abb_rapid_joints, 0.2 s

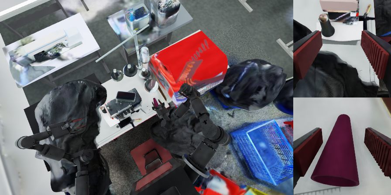R joints -43 63 -4 -102 -3 89 129, 462 -324 24, 76 -11 -64, -15 -99 -2, 60. L joints 11 87 -135 -73 -19 136 66, 555 286 357, 3 -65 -76, -100 -5 0, 56. Camera 231 -78 1467, 21 -13 -97, -51 -86 0
T_ROB_R: MoveAbsJ [-43.4,63.0,-4.2,-102.4,-2.8,89.1,129.0], vmax, fine, tool0;
T_ROB_R: g_MoveTo 60.1;
T_ROB_L: MoveAbsJ [11.2,87.3,-134.8,-73.5,-18.9,136.0,66.0], vmax, fine, tool0;
T_ROB_L: g_MoveTo 55.7;

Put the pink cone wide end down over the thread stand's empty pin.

T_ROB_R: MoveAbsJ [-39.4,57.0,-0.8,-105.2,8.5,81.7,124.9], vmax, fine, tool0;
T_ROB_R: g_MoveTo 60.4;
T_ROB_L: g_MoveTo 56.8;
